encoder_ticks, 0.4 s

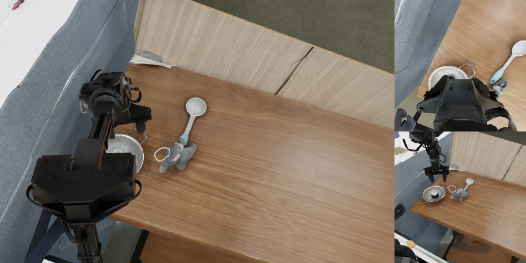R joints 22 24 10 0 53 -9, 334 131 80, 1 1 -100, 51 -86 0, 45. Camera 4 -121 894, 41 14 -90, 33 -94 0
2294,2323,2164,2045,2647,1946,45

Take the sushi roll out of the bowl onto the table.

2332,2303,2268,2040,2563,2037,45
